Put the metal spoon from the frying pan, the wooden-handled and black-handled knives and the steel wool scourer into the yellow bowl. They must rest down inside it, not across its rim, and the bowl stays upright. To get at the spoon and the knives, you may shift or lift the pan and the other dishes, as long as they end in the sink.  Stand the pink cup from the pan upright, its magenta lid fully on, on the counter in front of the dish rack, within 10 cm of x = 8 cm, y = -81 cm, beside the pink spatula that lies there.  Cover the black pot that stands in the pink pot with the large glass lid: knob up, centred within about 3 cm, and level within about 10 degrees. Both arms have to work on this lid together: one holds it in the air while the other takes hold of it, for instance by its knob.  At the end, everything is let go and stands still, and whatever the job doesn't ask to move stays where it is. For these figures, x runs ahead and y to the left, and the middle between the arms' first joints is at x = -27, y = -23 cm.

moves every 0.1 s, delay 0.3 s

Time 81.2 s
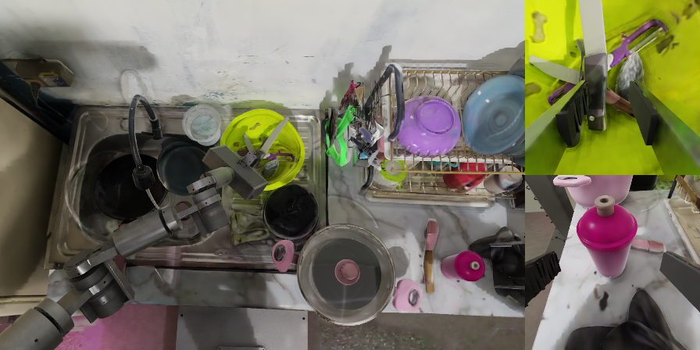C575 R644775264419559503505503600097e669747195 L490793338542581541574496433036e393741259

hold
hold
hold
hold
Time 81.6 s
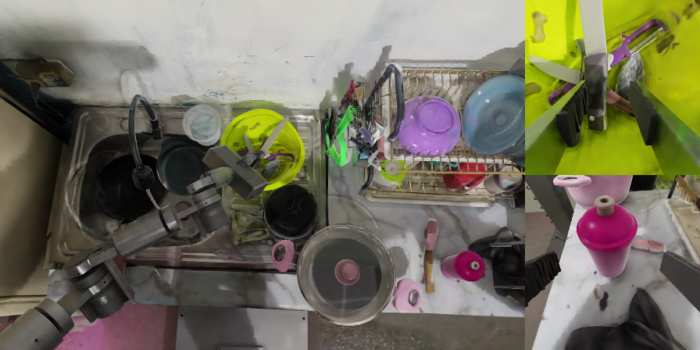C575 R644775264419559503505503600097e669747195 L490793338542581541574496433035e393741259

hold
hold
L498493498
L497486497
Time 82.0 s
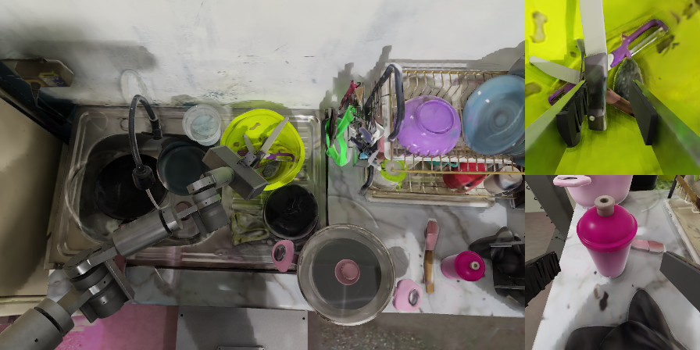C575 R644775264419559503505503600097e669747195 L490793338542581541574496433035e393741259

L495473494
L492461491
L484457484
L477456477
L468467468
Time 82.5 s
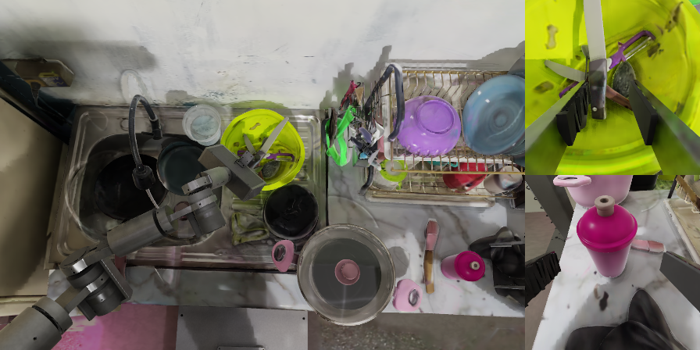C575 R644775264419559503505503600097e669747195 L489786336542581541574496433035e391741260

L460477461
L464484464
L470487470
L479492479
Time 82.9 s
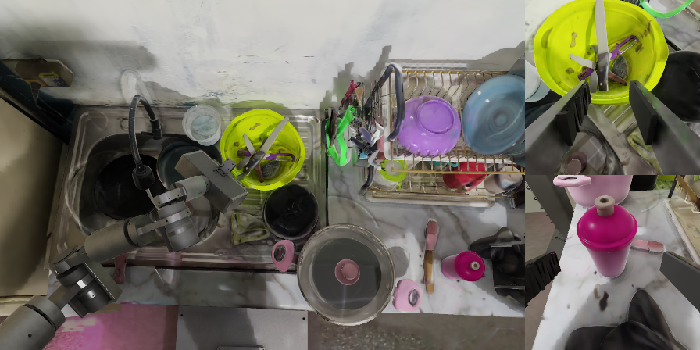C575 R644775264419559503505503600097e669747195 L475767323542581541574496433035e382745261

L488495487
L494497494
hold
Le503502496
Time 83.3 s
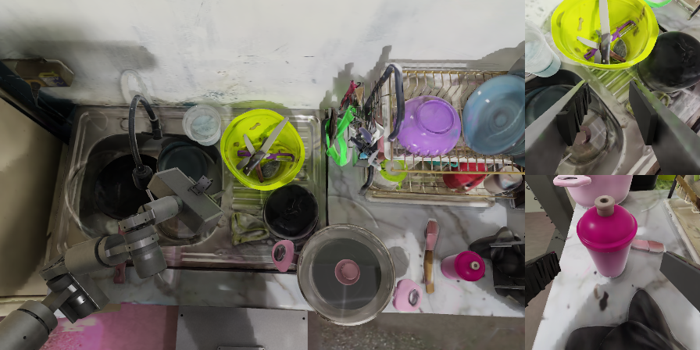C575 R644775264419559503505503600097e669747195 L464762312542581541574496433035e375752258

Le503502496
hold
hold
hold
